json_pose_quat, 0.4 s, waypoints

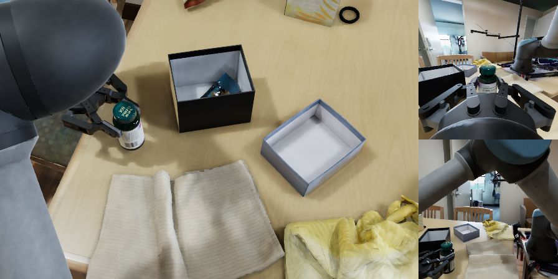R 405 235 103, -35 -93 -10, -94 35 0, 47. Camera -13 -2 796, 50 9 -86, 20 -98 1
{"arm": {"position": [0.405, 0.235, 0.103], "rotation": [0.551, 0.421, -0.610, 0.384], "gripper": 0.047}}

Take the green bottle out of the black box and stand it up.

{"arm": {"position": [0.404, 0.236, 0.069], "rotation": [0.552, 0.423, -0.605, 0.389], "gripper": 0.007}}
